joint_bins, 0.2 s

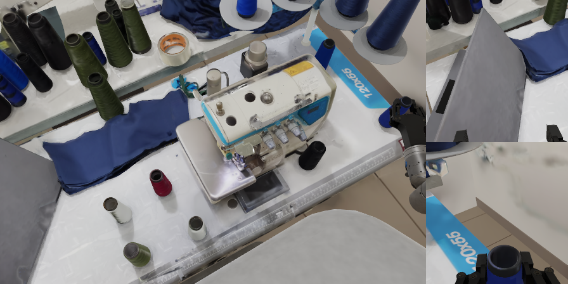R joints -43 24 22 -92 40 -20 -9, 303 -593 113, 85 -51 -14, -52 -86 0, 31. L joints 25 43 -56 -119 -14 59 -70, 354 438 310, 73 -31 -61, -38 -93 2, 72. Camera 123 49 882, 36 -18 -91, -45 -89 0

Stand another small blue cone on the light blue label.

132 129 126 127 126 132 124 70 128 128 128 128 128 128 128 255
